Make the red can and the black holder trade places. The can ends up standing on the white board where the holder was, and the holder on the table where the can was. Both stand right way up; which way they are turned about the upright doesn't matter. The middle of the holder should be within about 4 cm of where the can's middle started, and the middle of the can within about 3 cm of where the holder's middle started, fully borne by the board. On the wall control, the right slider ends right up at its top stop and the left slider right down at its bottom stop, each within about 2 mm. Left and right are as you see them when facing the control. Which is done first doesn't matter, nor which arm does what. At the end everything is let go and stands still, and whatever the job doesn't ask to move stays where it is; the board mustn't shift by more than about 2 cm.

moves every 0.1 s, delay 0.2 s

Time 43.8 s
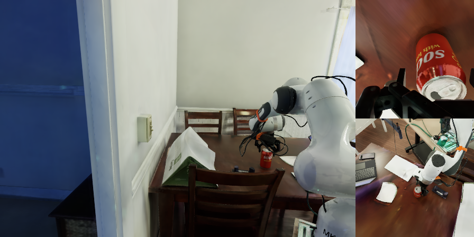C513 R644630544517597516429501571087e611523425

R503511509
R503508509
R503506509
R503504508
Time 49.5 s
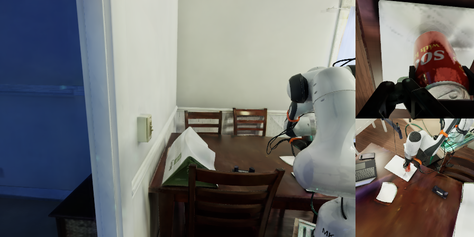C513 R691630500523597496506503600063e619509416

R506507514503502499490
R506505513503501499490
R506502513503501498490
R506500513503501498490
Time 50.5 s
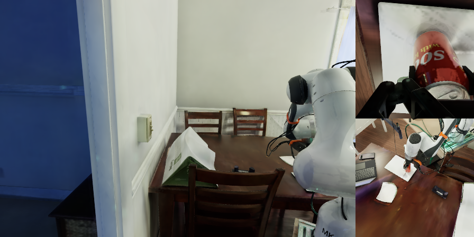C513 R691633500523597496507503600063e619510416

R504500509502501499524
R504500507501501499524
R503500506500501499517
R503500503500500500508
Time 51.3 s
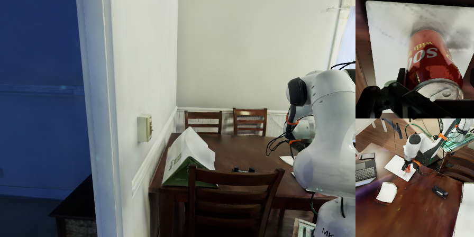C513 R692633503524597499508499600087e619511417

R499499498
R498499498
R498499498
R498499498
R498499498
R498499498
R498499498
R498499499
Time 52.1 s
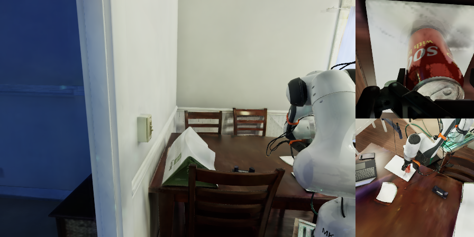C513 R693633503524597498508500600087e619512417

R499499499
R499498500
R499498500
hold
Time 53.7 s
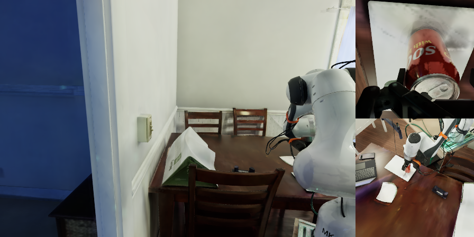C513 R691629504524597498507500600087e618509416

R450438485500502507500
R440448477501503513495
R434457473502503517495
R430463471502502519494
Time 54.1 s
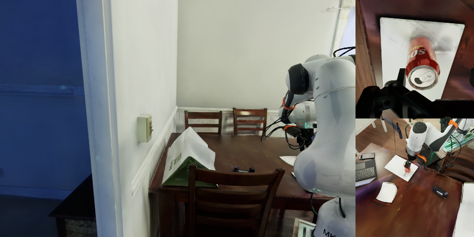C513 R679611505519598499506500600087e614499409

R430466470503502520500
R430467470503501520495
R431467471503502521500
R431467471503502520495
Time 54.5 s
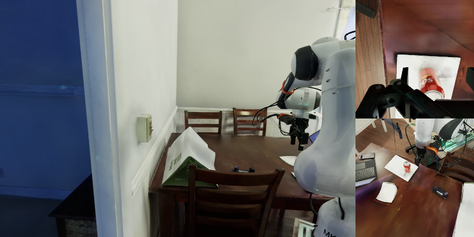C513 R658599499498600500508500600080e610489398

R432468472503502520500
R432471472503502520495
R433473472502502520500
R433476473502503520491
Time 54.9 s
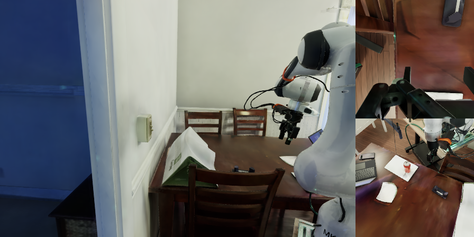C513 R635588493476597503508499600074e607482387

R433479474502503520493
R432482475502503520487
R431484475502503519492
R431486475502503519486
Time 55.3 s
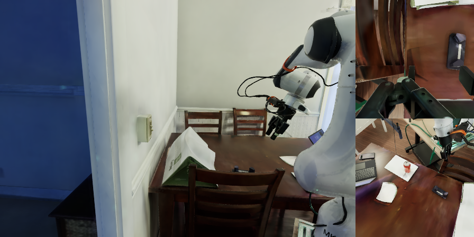C513 R612579487454589505508499600063e605477378

R430488475502504519492
R430490475502504519486
R431492476501504519492
R432493476501504519486
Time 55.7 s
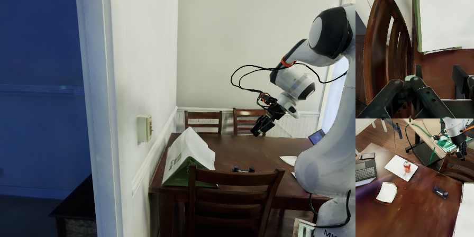C513 R588573482435576508509498600047e602475370

R432494477500504519492
R433494477500504518486
R433495478500504518492
R433495479500504518486
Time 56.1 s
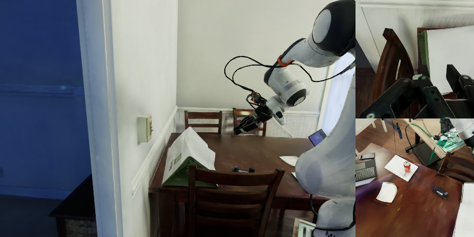C513 R564569476420559509510497600030e600474364

R434496479500504518491
R435496480500504518485
R435497480499504518492
R435497481499504518488
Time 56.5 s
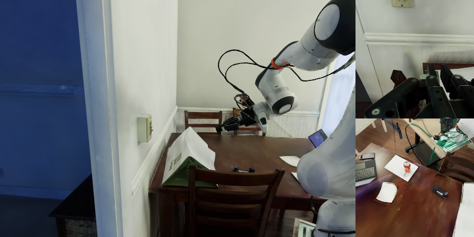C513 R540565470409540511510496599013e597473362

R435499481499504518493
R436503483498503518493
R437509484498503517500
R446514489497502515500
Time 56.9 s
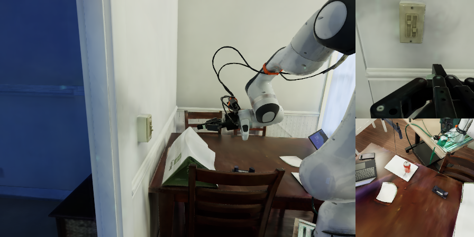C513 R517560463403519513513496599000e595473362

R454517492497502512500
R473518499496502507500
R489517504496502502500
R499515507496502500500
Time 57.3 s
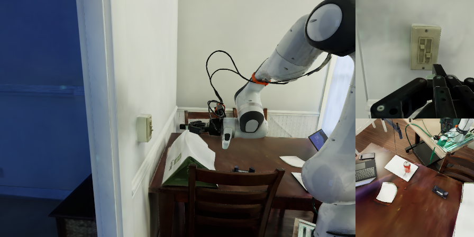C513 R498559458401501514514496599000e591474366

R503512509496502499500
R503511508496501498500
R503512507496501498500
R503512507496501498500
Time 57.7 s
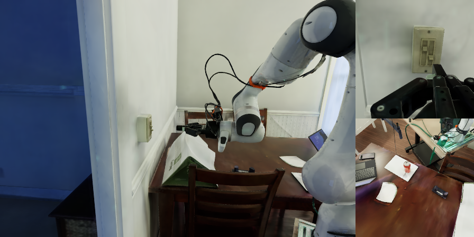C513 R496559457401498514514497599000e590475369

R503511506496501498500
R502508504497500498500
R500504502498500498500
hold
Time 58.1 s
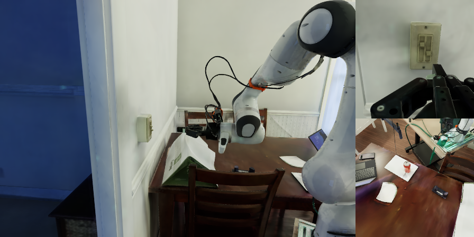C513 R497562459401499515515499599000e590475370

hold
R499499497
R499500496
R499499496
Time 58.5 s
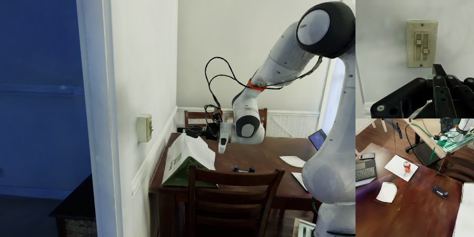C513 R497563460401499516516500599000e590476371

R500499496
R500498497
R501498498
R501498498
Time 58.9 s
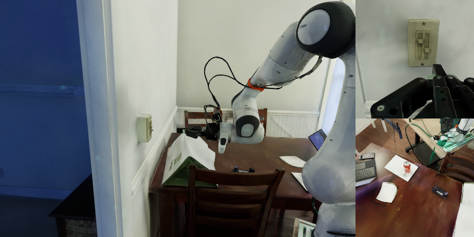C513 R496563459401500515515500599000e590476371

hold
hold
R501501498
R501502498
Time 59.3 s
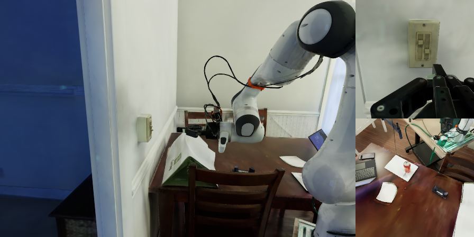C513 R496562459401500515515499599000e590475371

R501502498
hold
hold
hold
hold
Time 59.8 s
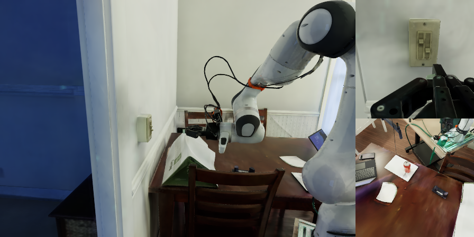C513 R497563459401501515515500599000e590475370

hold
R488493500
R476487499
R464482499
R455477501
R458478504
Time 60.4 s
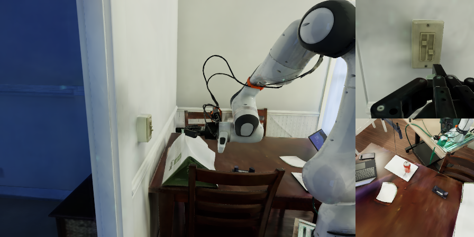C513 R494562457401501514514499599000e589475369

R460480506
R465483508498502501500
R470487510498503501500
R473492511498503502500
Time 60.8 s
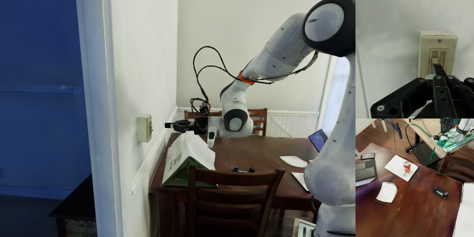C513 R482556455401501513513498599000e588475367

R475495512499502502500
R478499512
R480501514
R481504514498502501500
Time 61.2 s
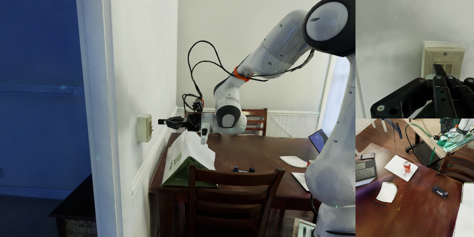C513 R475552455401501513513498599000e587475367

R482505514498502501500
R483505514498502501500
R483504514498502502500
R483504514498502502500
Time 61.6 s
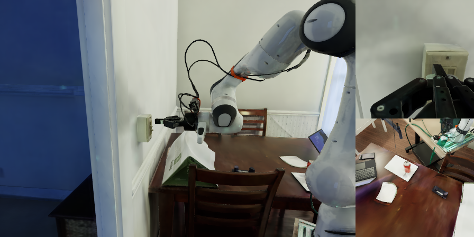C513 R472552455401502513513498599000e586475368

R485504513498502501500
R488504512499502501500
R490504512499503501500
R492503512499503502500
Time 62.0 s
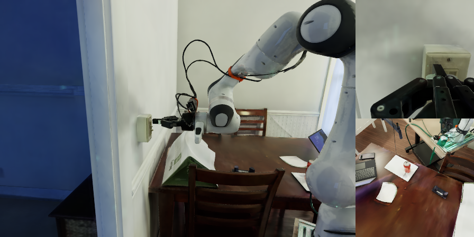C513 R470552456401501513513499599000e585476369

R492504511499502502500
R493504511
R493504509
R495504507
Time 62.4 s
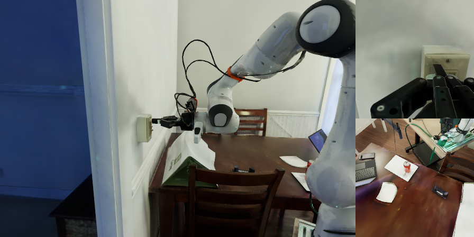C513 R469552457401501514514500599000e584476370

R497502504
hold
hold
R501498499
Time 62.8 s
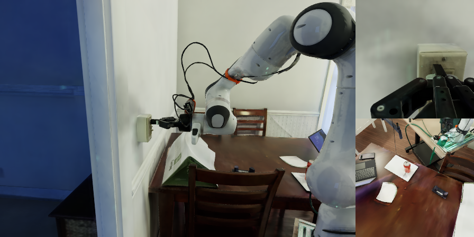C513 R467553459401500515515501599000e583477373

R502498498
R502498498
R502498498
R502498498
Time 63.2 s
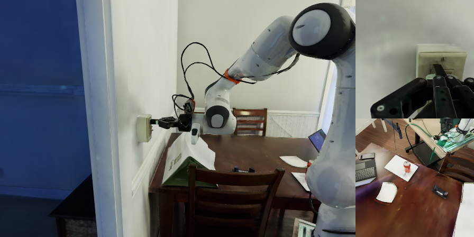C513 R467553459401500515515500599000e583477373

R502498498
R502498498
R502499498
R500501498
R498503499
R498508499
R499513499
R499518500
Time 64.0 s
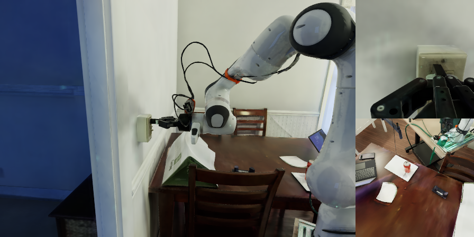C513 R467553459401500515515500599000e583477373

R499521500
R499519501
R498517501
R498515501
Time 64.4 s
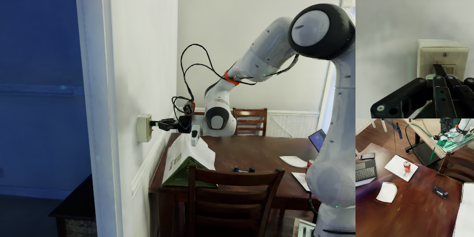C513 R467556459401501515515499599000e582477374

R498515501
R498513501
R499513501
R499513501
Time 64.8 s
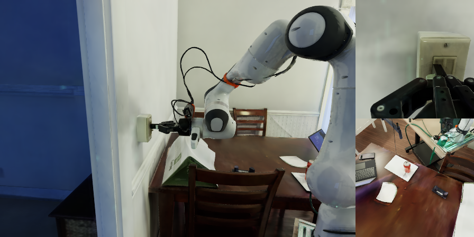C513 R467559459401501516516499599000e582478375

R499511501
R499509501
R499507501
R499505501
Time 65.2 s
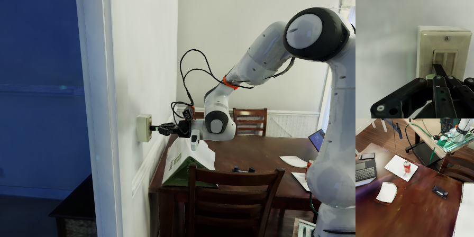C513 R467561459401502516516499599000e581478377

R499505501
R499504501
R499504501
R500504501
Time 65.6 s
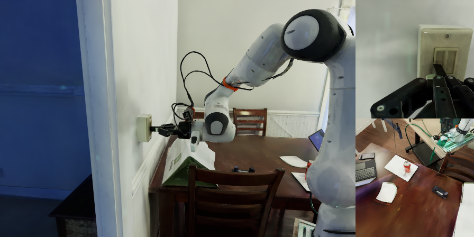C513 R467561459401500515515500599000e581479378

R500504501
R499504501
R499504501
R500504501
R500504501
R500504501
R500504501
R507500499
R514496496
R518498496
R523500495
R524509501
R523517508
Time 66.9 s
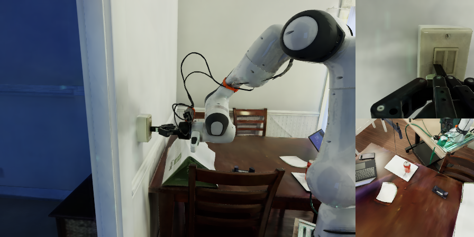C513 R467561459401499515515500599000e581479378

R520517507
R512517507
R504511506
R500506506501497501500
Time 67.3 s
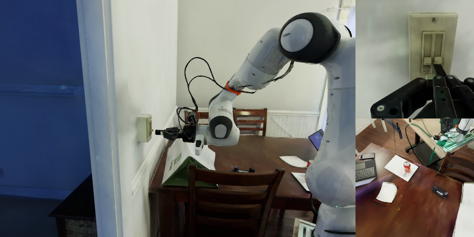C513 R473567462402501517517501598000e581480381

R498500506501497501500
R494494505501497501500
R492490503502497502500
R491487501502497502500
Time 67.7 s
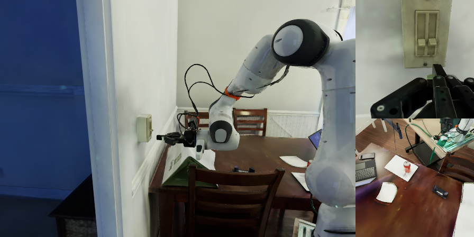C513 R473573464402502518518501598000e580482385

R489487499502497501500
R488486498501497501500
R486486497501497501500
R488487498
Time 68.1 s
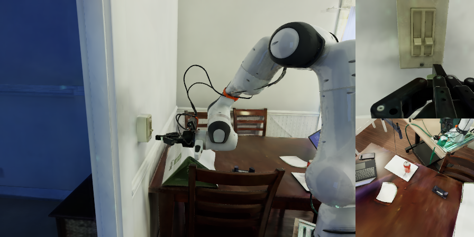C513 R472574465402501517517501598000e579483387

R491488498
R494489499
R496489499
R496488499
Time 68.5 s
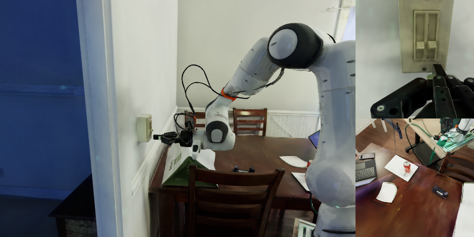C513 R469573465401501516516501599000e578484387

R497488498
R497489498
R499492497
R500494496
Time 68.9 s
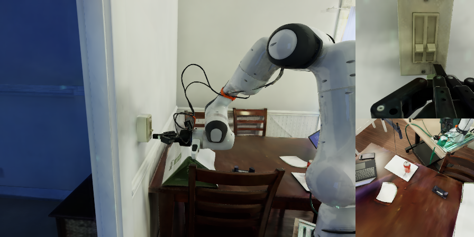C513 R469572466401500516516500599000e578484387

R502496497
R502498498
R502500498
R502502498
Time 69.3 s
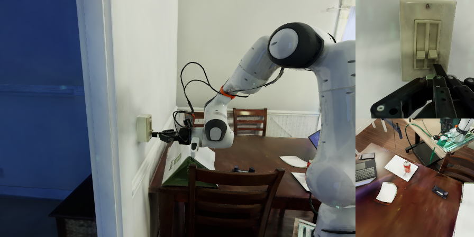C513 R468570465401500515515500599000e578484387

R502502498
R502502498
R502501498
hold
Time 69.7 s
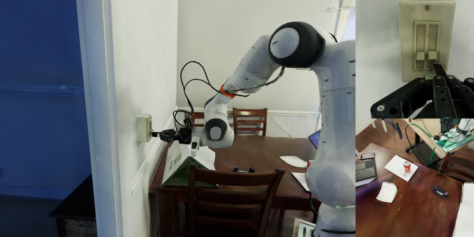C513 R468570465401500515515500599000e578483386

hold
hold
R498499501
R496499502
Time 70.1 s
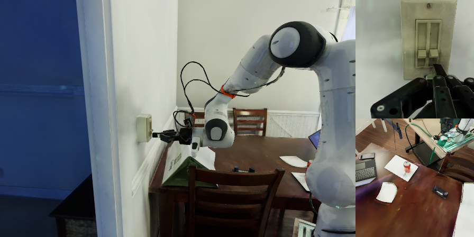C513 R468570465401501515515500599000e579483386

R496495502
R496490502
R496485503
R497482503
R497481502
R497481502
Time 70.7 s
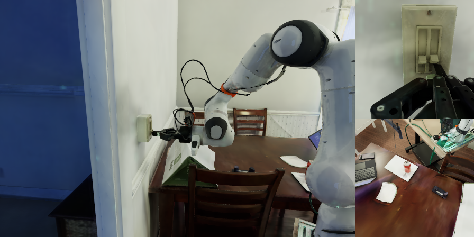C513 R468568465401500515515500599000e579482385

R497483501
R497485501
R497490501
R497494501
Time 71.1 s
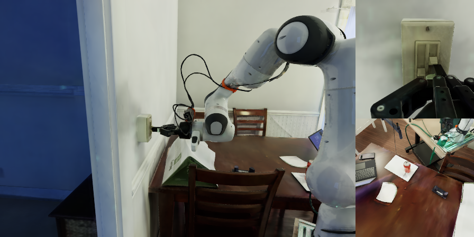C513 R468563465401501515515500599000e580481382

R497495501
R497495501
R497495501
R497495501
R497495501
R497495501
R497495501
R497495501
R497495501
R497495501
R497495501
R505499499
R513503497
R525503495
R534503494
R540503493
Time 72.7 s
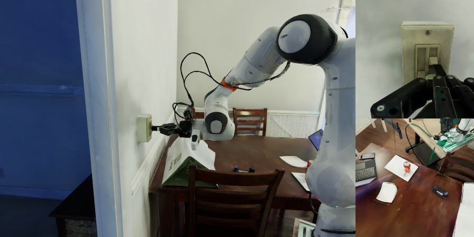C513 R468563465401502515515500599000e580480381

R539504493
R537510490499501499540
R532515488499501499540
R529518488499501498540
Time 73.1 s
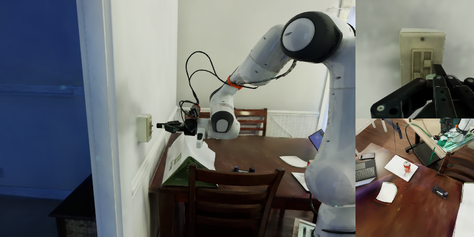C513 R474559465401499515515499599001e583479379

R528519489498500498540
R527518490499500498540
R526517491498501499540
R526517492498501499540
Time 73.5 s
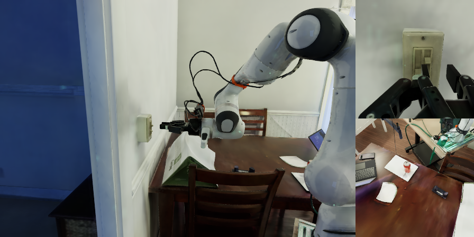C513 R478559464401499515515499599036e584478377

R524517492498501499536
R521517492498500499527
R519517493498500499517
R517517493498501499508
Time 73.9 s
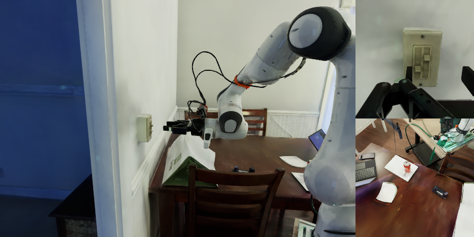C513 R481559464401499515515499599075e585477376

R516517493
R515517493
R515516493
R513514495
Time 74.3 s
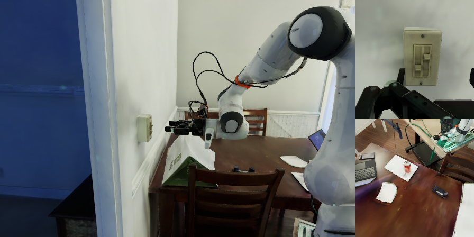C513 R482559463401499515515499599087e586477375

R509509496
R505504498
hold
hold
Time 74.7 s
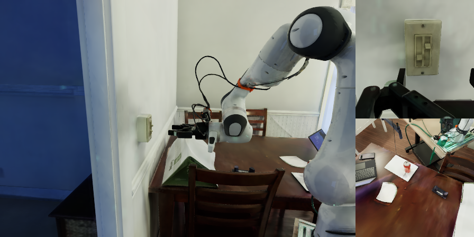C513 R486563462401500516516502599087e586477375

hold
hold
hold
hold
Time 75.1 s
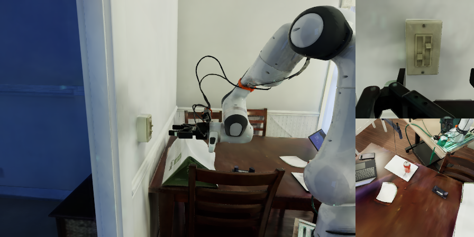C513 R486563462401500516516501599087e586477375

hold
hold
hold
hold
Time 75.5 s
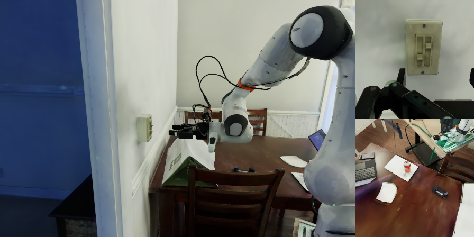C513 R486563462401500516516500599087e586477375

hold
hold
hold
hold
